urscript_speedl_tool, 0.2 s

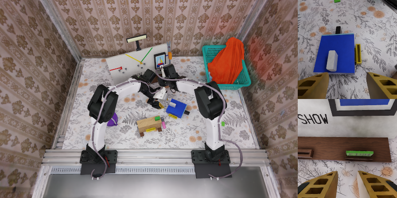R 68 883 649, -29 72 64, 93 5 36, 24. L 68 852 455, 74 62 -27, -41 9 -91, 47. Camera 949, -2 87 49, 100 3 0

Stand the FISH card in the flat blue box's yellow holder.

speedl(in_tool([-0.002, -0.001, 0.031, 0.02, -0.03, 0.01]), a=5) # right
rq_move(188) # right
speedl(in_tool([-0.011, -0.003, 0.001, 0.00, 0.00, 0.00]), a=5) # left
rq_move(124) # left
